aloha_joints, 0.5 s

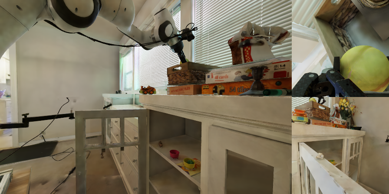R joints -16 36 22 -59 -13 146 -120, 905 -22 597, 78 7 -62, -50 -52 -69, 62. Camera 192 -462 394, 64 77 -3, 77 -64 0
[-0.275, 0.628, 0.391, -1.038, -0.222, 2.551, -2.086, 0.70]

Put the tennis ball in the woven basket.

[-0.207, 0.846, 0.358, -0.841, -0.276, 2.618, -2.093, 0.25]
